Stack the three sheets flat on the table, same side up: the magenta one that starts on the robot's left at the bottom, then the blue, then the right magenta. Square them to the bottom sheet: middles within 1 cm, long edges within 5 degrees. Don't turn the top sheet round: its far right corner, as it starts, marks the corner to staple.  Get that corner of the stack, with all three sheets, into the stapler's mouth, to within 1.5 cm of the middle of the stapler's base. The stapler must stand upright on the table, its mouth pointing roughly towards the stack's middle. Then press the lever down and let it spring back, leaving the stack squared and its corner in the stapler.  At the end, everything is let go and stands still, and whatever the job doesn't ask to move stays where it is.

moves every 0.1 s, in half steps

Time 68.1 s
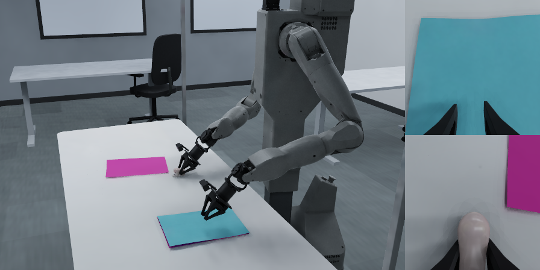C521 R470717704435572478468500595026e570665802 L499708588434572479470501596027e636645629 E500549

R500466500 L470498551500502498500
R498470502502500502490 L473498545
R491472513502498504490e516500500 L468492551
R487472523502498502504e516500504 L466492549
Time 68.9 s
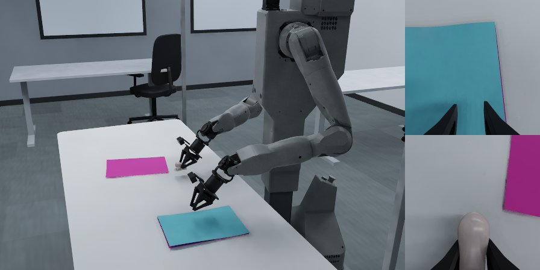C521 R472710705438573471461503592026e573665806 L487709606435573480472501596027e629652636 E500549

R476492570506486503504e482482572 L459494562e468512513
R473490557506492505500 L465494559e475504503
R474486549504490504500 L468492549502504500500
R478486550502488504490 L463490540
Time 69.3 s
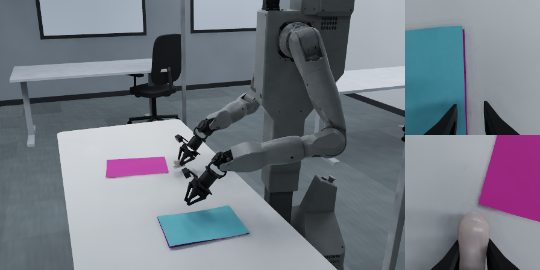C521 R470710714440573467454502589026e570663817 L481709618435573482473501596027e624655638 E500549

R478486556502486504490 L453490557
R473490557504492504504 L466496555
R474490555504492504500e467470561 L472500555502502498500
R478490554502488502500e466464567 L470500553e467504508
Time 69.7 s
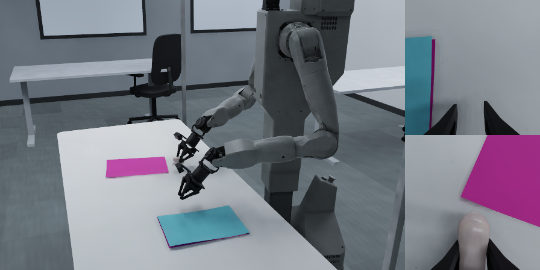C521 R469711722444574462446502584026e567659828 L474709629435574482474501597027e618658643 E500549

R476484556502484504490 L459496558500502498500e459506510
R468484557503492506490 L463490546
R469486557505492507504 L466490538
R476488554502488504500 L467498547
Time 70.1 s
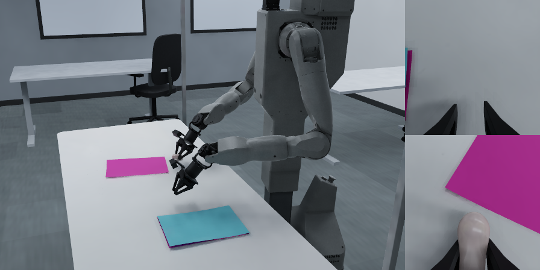C521 R467710731448574457439502579026e563654838 L468708637435574482475501597027e611659645 E500549

R476484554502486504500 L460502568500502498500e458506519
R472486553503492506490 L469500559e467500504
R468486555503492506490 L467494545
R474488553502488504504 L464490532498500500500
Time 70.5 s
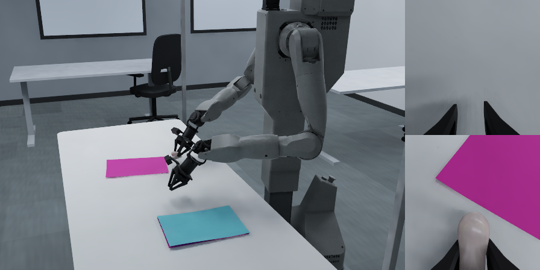C521 R465710738450573454433502574026e560649846 L463709649436575484477501597027e605661648 E500549

R473488559502486504500 L458494556
R472486553503492506500 L467496559
R472486555503492506490 L470498557e464500514
R476488554504488504490 L466502553500502498500e458498511
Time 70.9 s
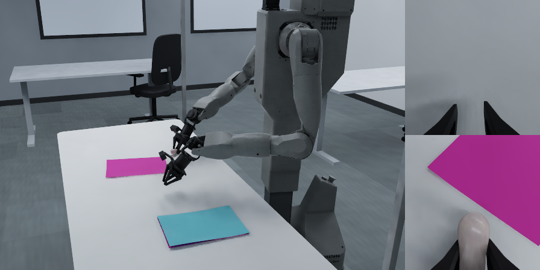C521 R463709746456573448426502567026e558643854 L455710661436575485478501598027e597663654 E500549

R474486557502486504504 L458498554
R472486551503492506500 L466490536
R470486555503492506500 L466490549
R476488554502488504490 L466500557500502498500e458496519
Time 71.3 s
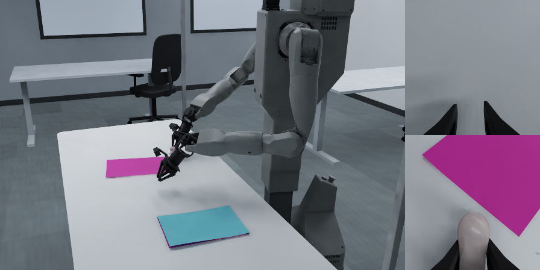C521 R461709753459573445421502561026e556638859 L449708668435575485478501598027e591663657 E500549

R474486557502486504490 L462504568e449494523
R472486551503492506504 L466494549
R470486553503492506500 L463486540500500500500
R476488552502488504500 L462494548
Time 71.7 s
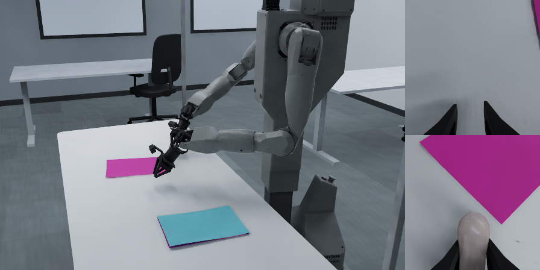C521 R460709762465573441415502553026e554632864 L442709680436576486479501598027e583663663 E500549

R475486558502486504490 L457498560
R474486551504492504490 L469496559
R472488549504494504504 L470496557502504500500e463490524
R477488542502490504500 L466498553e459488524
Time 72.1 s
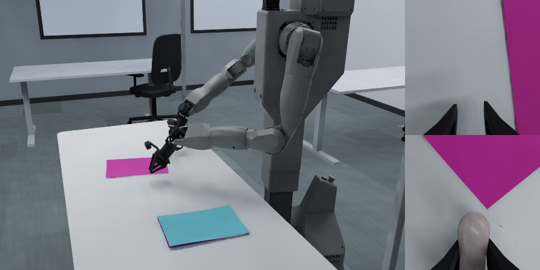C521 R458709770470573439411502546026e553628867 L436710692437576488482501598027e575662670 E500549

R477486540501490506500 L463498540
R480486538504492504490 L467492543502500500500
R483488528 L478490532
R484488516502500504504 L485496525
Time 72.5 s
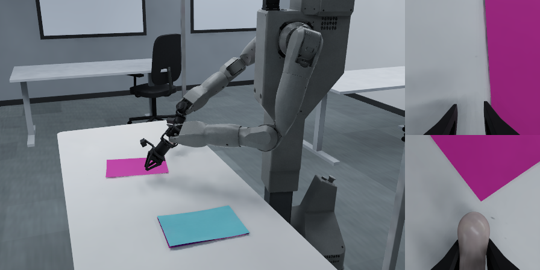C521 R457708775472573438409502542026e552626869 L431709699436576488482500598027e569661674 E500549

R487488507 L488500521
R489490505 L488504521
R491490505502500504490 L488496521
R491490505 L488494519
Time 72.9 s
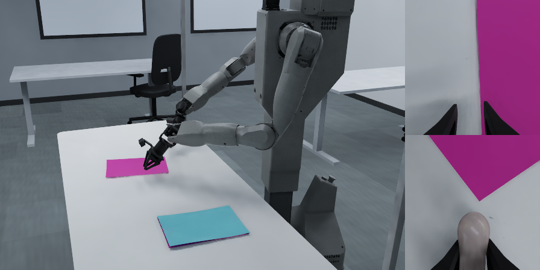C521 R456708775472573438409501542026e552626869 L429710702437577489482500598027e567660677 E500549

R494492503500500502504 L490496515
R494494503 L493500511498500498500
R496496502 L492498513
R498496500 L492496513
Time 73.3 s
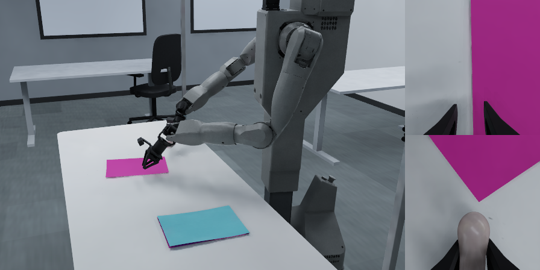C521 R456708775472573437409501542026e552626869 L427709704437577488482500598027e565660679 E500549

R498496500500500500490 L495496508
R498496502
R498496502500500500504
hold
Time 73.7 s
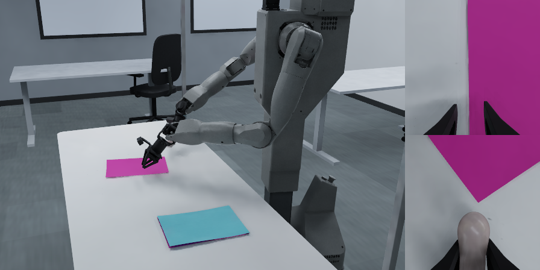C521 R456707775472573437409501542026e552626869 L426709705437577488482500598027e564659679 E500549

hold
hold
R500498500500500500490
L498504500
R500496500500500500504 L496508502
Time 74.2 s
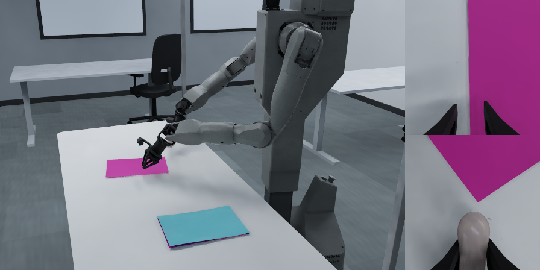C521 R456707775472573437409501542026e552626869 L427710705437577488482501598027e564659679 E500549

L496510502
L493508505502498502500
R502498500500500500490 L493508507
R500498500500500500504 L495508509
